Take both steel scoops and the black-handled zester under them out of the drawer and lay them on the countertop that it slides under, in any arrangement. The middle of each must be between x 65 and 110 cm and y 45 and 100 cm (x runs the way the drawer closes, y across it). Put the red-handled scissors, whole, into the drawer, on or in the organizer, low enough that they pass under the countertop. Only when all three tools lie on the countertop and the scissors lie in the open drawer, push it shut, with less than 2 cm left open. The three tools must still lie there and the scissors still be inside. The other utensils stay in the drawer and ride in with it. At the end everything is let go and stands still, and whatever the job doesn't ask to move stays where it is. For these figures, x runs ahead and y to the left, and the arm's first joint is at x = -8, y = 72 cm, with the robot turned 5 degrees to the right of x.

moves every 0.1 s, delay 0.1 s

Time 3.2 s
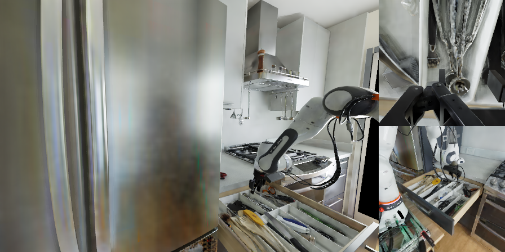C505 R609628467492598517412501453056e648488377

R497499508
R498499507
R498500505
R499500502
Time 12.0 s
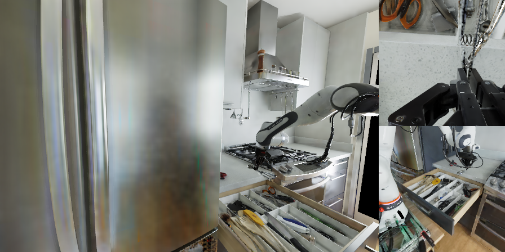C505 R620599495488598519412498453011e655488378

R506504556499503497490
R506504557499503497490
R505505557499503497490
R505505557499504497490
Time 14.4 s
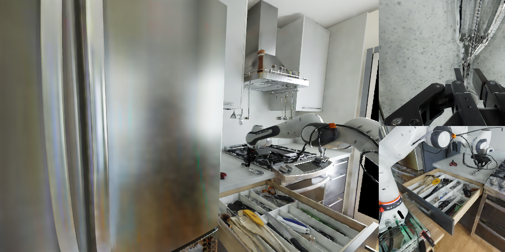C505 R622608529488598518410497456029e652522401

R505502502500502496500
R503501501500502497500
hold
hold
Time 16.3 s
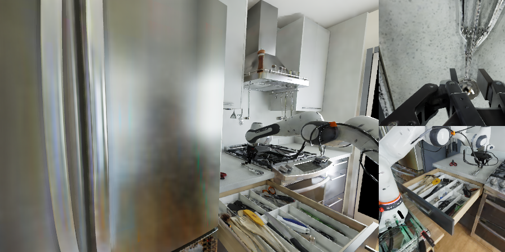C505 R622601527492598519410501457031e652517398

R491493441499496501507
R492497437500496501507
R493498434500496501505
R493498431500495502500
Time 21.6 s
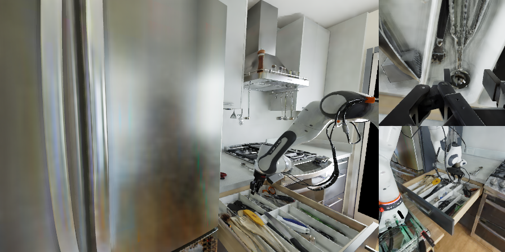C505 R610632471488598517417500444045e650492381

R499514502500500500478
R497528504500500500481
R495542508500500500492
R493543509
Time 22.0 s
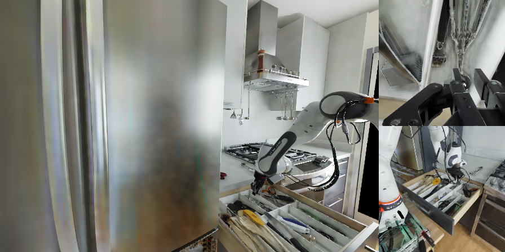C505 R611635470489598516417500444023e650493383

R491544513
R490541516
R491531517
R492523516
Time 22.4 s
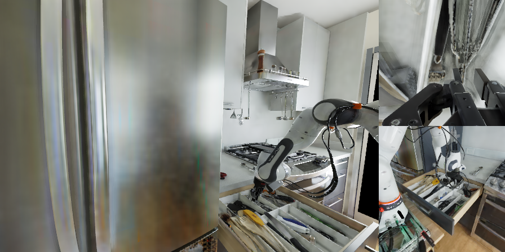C505 R610645470489598516417500444023e648499387

R493515514
R494510512
R494508511501500500476
R495508510501500500476
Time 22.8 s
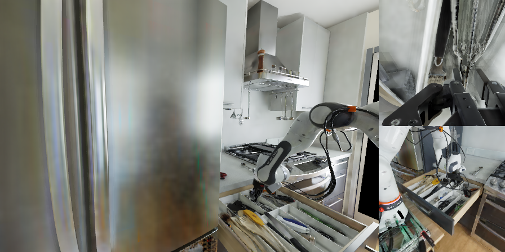C505 R610647471489598516417500444020e648501389

R495508509501500500479
R495508508501500500489
R497509505500500500494
R499509503
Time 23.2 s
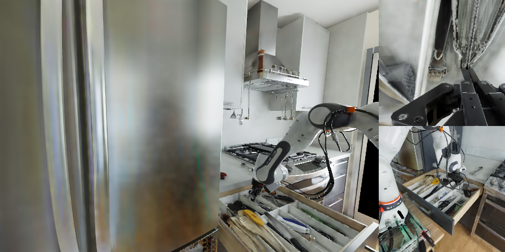C505 R608647473489598517417500444003e647502389

R500509502
R501509501
R501509501
R501509501
R501509501
R501509501
R501503501
R501496501
R502479497
R504462494
R506451490
R507441486
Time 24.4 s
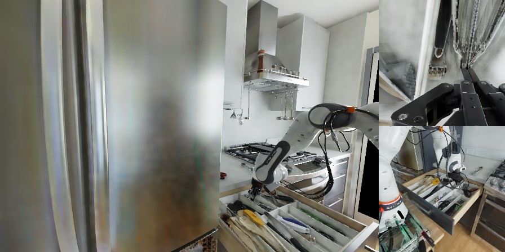C505 R609644473489598517417501444003e647500388

R506449485
R505461485
R504475484
R503485483
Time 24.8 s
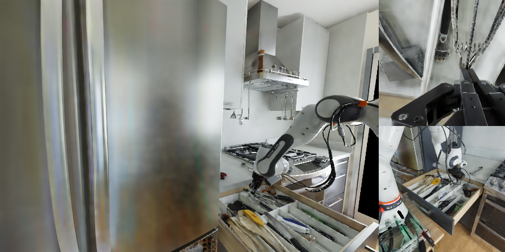C505 R610634474489598519417502444003e649495384

R503488484497499501496
R502488485
R503488488
R502489491
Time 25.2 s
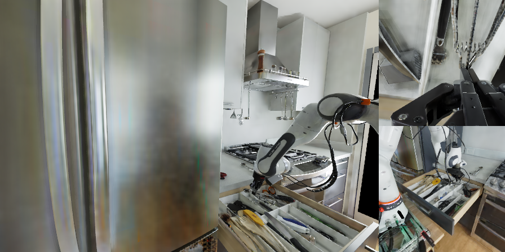C505 R610633471489598517417500444003e650493382

R501493495
R500497498
hold
R499503502
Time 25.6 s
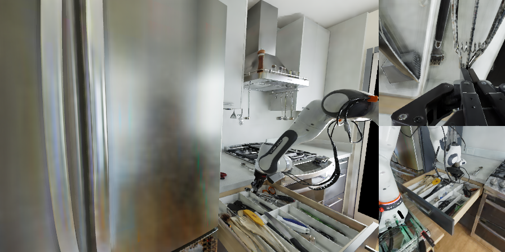C505 R610631469488598516418500443003e651490380

R499503502
R499503503
R499503503
R499503503
R499503503
R499503503
R499503503
R499502503
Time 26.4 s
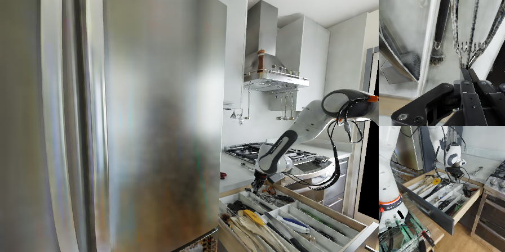C505 R610631469488598516418500443003e651491380

R499501504
R499500504
R499500504
R499500503
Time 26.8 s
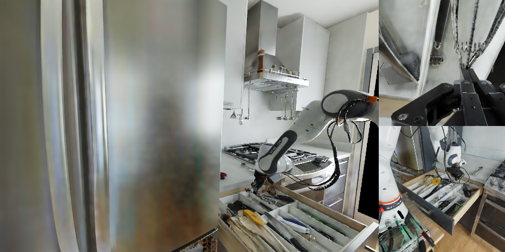C505 R610631469488598516418500443003e651491381

R500500501
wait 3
R503498494
R506496488
R512490476
R517484464
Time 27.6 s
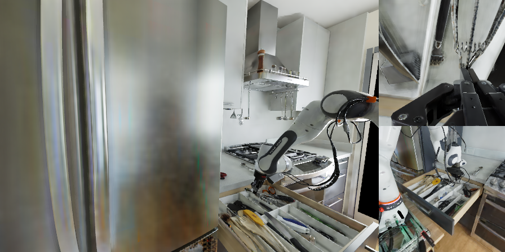C505 R611632469488598516418499443003e651490380

R518479459
R519461459
R519445461
R516428474
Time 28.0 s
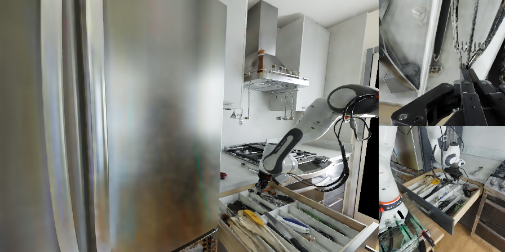C505 R614626462487598517418499443003e653485373

R514419483
R509424504499502498496
R503434521499503498496
R498458533498504498496
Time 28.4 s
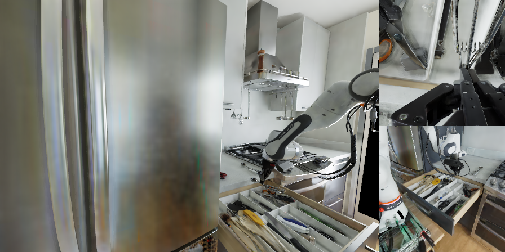C505 R617604464488597519417500444003e655477363

R494478540498505499496
R494494544497505499496
R496503535497504499496
R496507538497504498496
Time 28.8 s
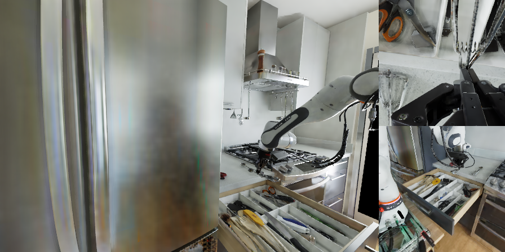C505 R615597475487597519416499446003e655478364

R494507541498505498496
R492505546498505497496
R493504537498504497496
R493504539498504497496
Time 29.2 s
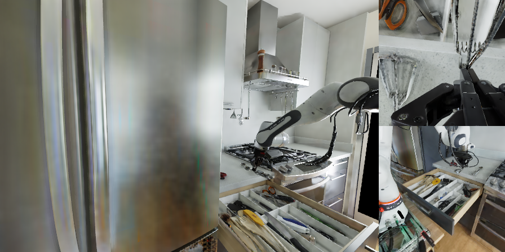C505 R613598487487597519414498449003e655484373

R493504542498505497496
R493503548498505497496
R494502539499505497496
R494503541499505497496
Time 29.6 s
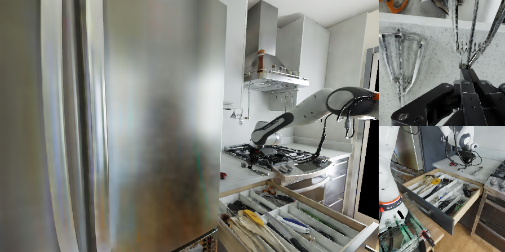C505 R610598498487597519413498451003e654491381

R493504543499505497496
R492503548499505496496
R494502539499504496496
R494506539499505496496
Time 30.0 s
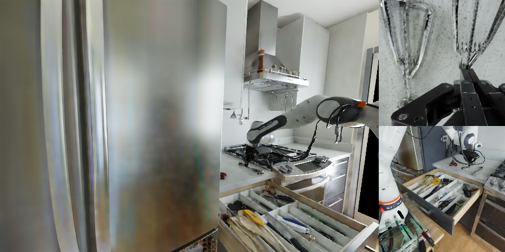C505 R608599509487597519412498453003e652499388

R495508536499505496496
R496509534499505496496
R496509531499504497496
R498506524499503497496
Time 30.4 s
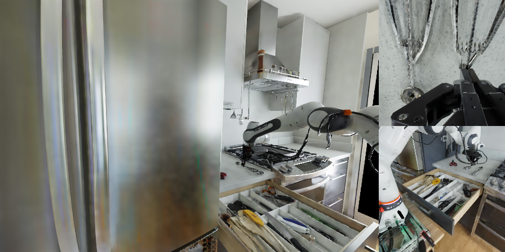C505 R606601517488598518411497455003e650508394

R499508518500503496496
R501508512500503496496
R501509508500503496496
R501509506499503496496
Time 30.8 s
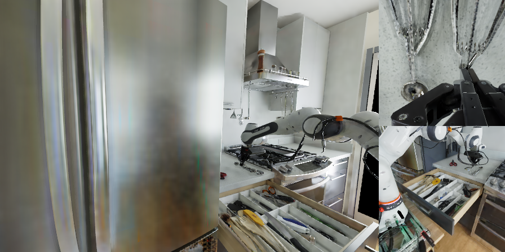C505 R605604521487597518410497456003e648514397

R502508505499503496496
R502507505500503496496
R503506504500502496496
R503505503500502495496
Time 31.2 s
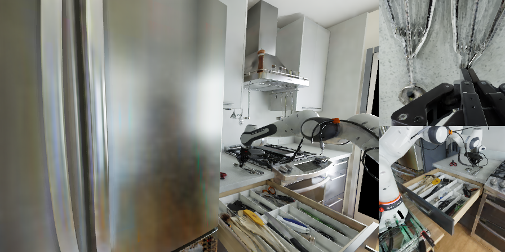C505 R605607522487598518410496456003e648517398

R503503503500502495496
R502501502500502496496
R502500502500502496527
R503499501500502496527
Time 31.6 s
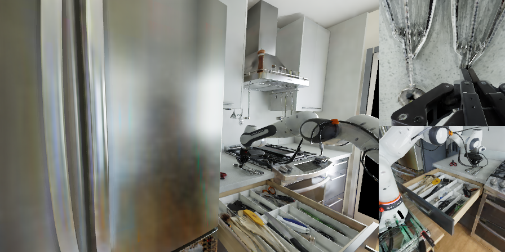C505 R605608523488598518410497456005e648518399

R503499501500502496526
R503500500500502496516
R503501499499502496506
R502501499499502497500
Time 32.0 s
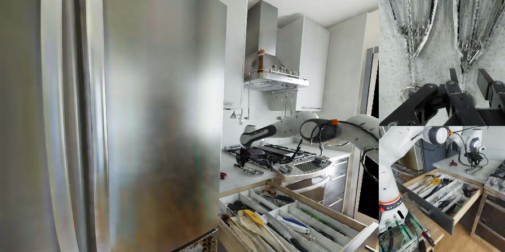C505 R606608523490598519410499457031e647518399

hold
hold
hold
hold
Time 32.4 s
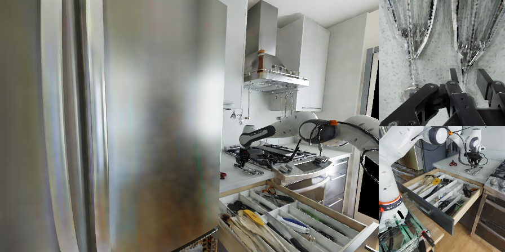C505 R606608523492598518409500458030e646519399

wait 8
R499494500
R500488499
R501477491
R503469482499500498500
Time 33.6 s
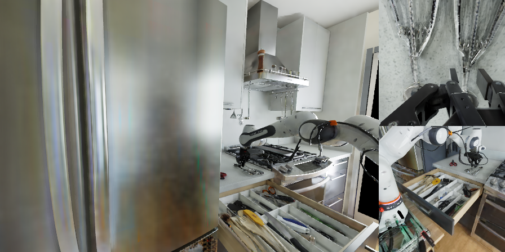C505 R606606523492598519409501458030e646517398

R506473466498500496500
R510480451497500494500
R512489444497500493500
R514495438497501492494
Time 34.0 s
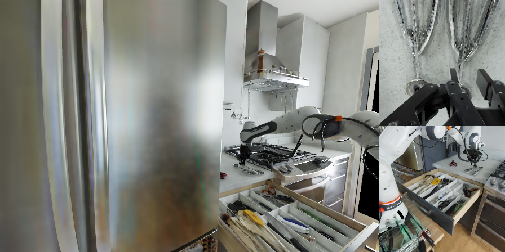C505 R607600517496599517409503458030e647510394

R516498437498501492494
R517499437499501492500
R518499436500501492500
R518498435500501492500
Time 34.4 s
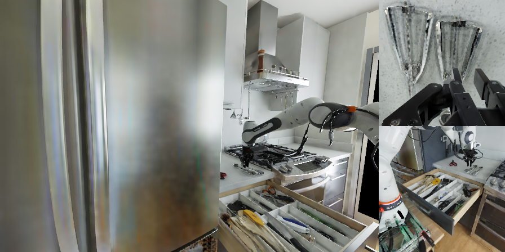C505 R610601503504599513409509459024e647499387

R518498435500500493500
R518498435500500493495
R518499436501500493495
R518500437501500493500
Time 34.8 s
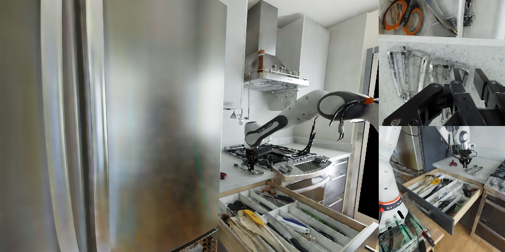C505 R613601488512599510410515459019e647490379

R516507439501500494500
R515514441501500494500
R514519444501500495500
R512528454501500496500
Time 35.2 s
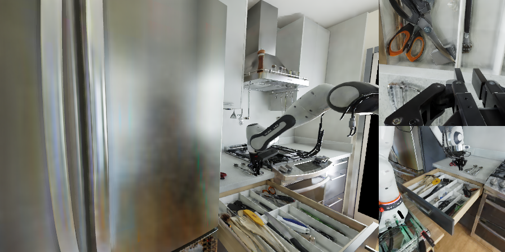C505 R617605473520598509411522459019e647485372

R509536463
R508541471
R505544480
R503543487
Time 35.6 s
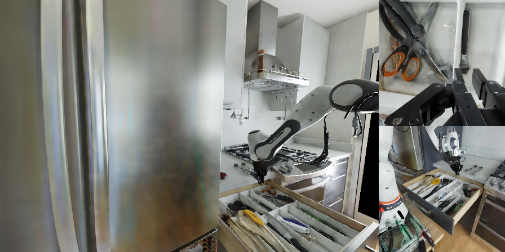C505 R619615465523597508412524459019e646485372

R500540492
R499534494
R498527495
R498521496
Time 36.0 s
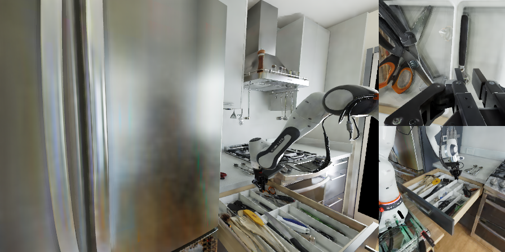C505 R620626464523597508412524459019e645488375

R498517497
R498515497
R498514498
R498513498
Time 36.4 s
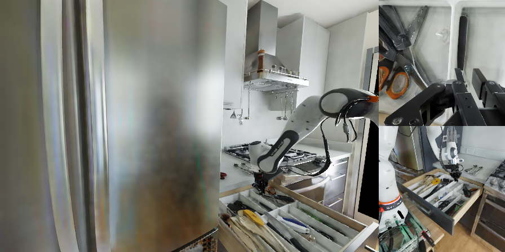C505 R620630464523597508412524459019e644490377

R498513498
R497513498
R497510499
R497507499
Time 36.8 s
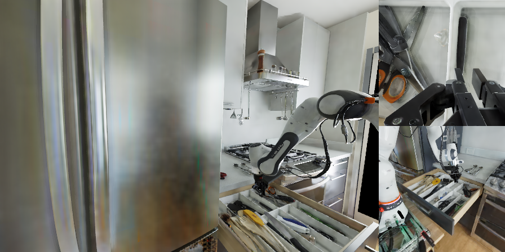C505 R620632463523597508412524459019e643491378

R497505499
R497503500
R497503500
R497503500
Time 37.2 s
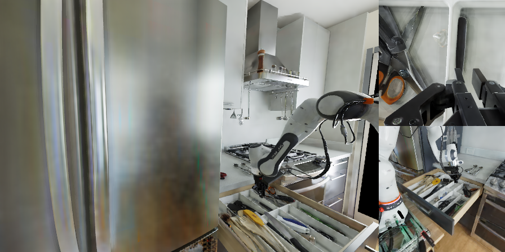C505 R620633464523597509412524459019e643491379

R498503498
R499503497
R500501496
R501500496
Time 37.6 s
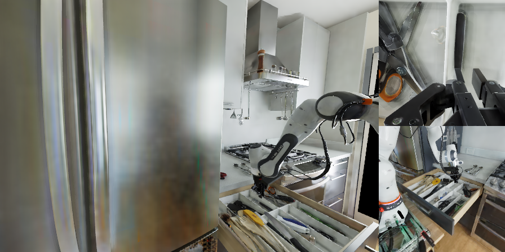C505 R619634464522597510412524459019e643492379

R502499497
R502498498
R501498498
R501497499
